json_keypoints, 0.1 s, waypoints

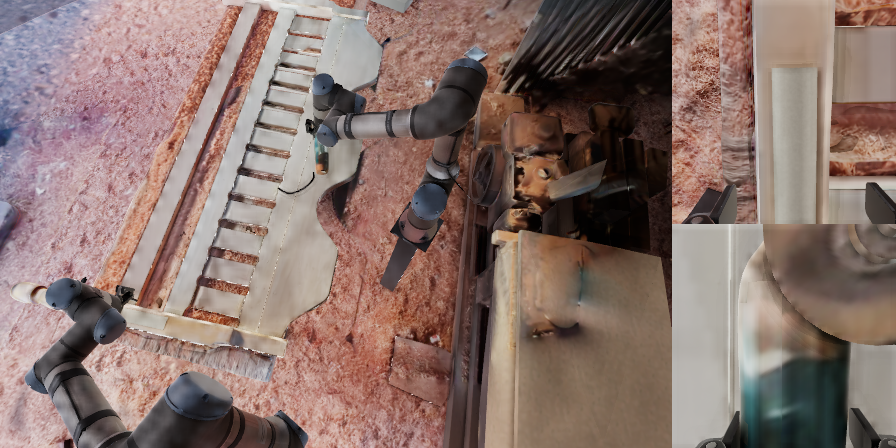R 509 -592 195, 4 -2 -100, -91 -42 -3, 72. L 620 355 230, 2 -3 -100, 37 -93 3, 87. Camera -63 185 1407, 23 -36 -90, -84 -55 0
{"right": {"points": [503.8, -589.3, 314.5, 550.5, -572.4, 196.0, 467.1, -610.9, 193.3]}, "left": {"points": [618.3, 357.8, 350.0, 640.2, 305.0, 231.6, 600.4, 404.4, 228.4]}}

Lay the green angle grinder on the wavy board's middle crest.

{"right": {"points": [504.6, -590.0, 297.4, 532.7, -582.7, 178.2, 486.0, -603.3, 176.9]}, "left": {"points": [618.2, 358.3, 349.4, 640.0, 305.2, 231.1, 600.2, 405.0, 227.8]}}
